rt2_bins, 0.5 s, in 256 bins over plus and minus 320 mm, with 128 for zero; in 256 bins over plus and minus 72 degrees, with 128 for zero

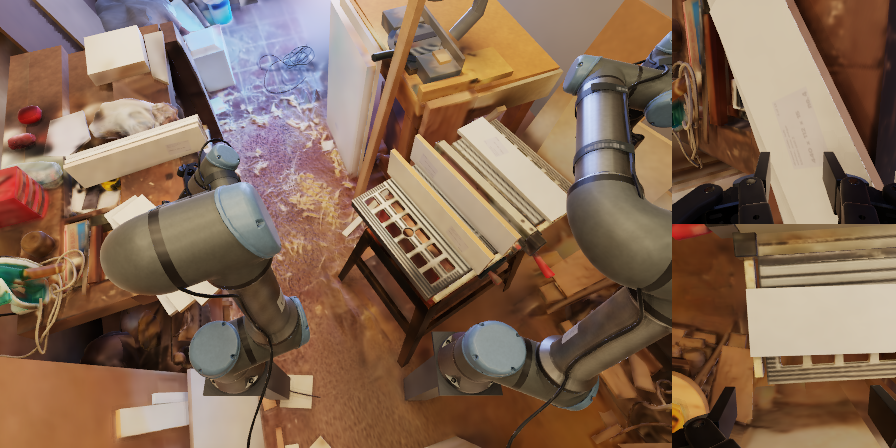R 495 -640 278, -1 0 -100, 87 50 0, 87. L 365 507 112, -22 64 -73, 22 -70 -68, 37. Camera -151 26 1063, 48 1 -88, 0 -100 -1

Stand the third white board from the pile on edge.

0 128 128 128 128 128 128 1 139 118 126 144 134 152 146
